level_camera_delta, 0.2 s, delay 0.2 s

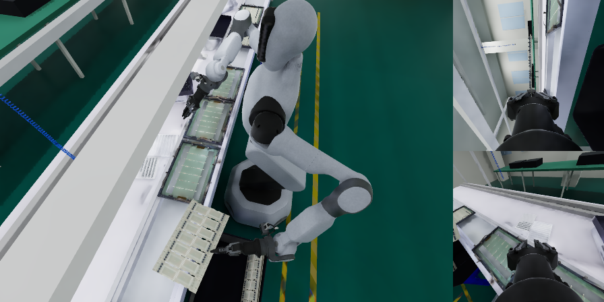R -229 854 764, -62 71 -34, -36 13 93, 23. L -56 919 113, -100 -2 -9, -2 100 -4, 2. Camera 1052, 0 84 54, 100 0 0

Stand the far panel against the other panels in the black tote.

R502499512500499500501 L543514448501490490498
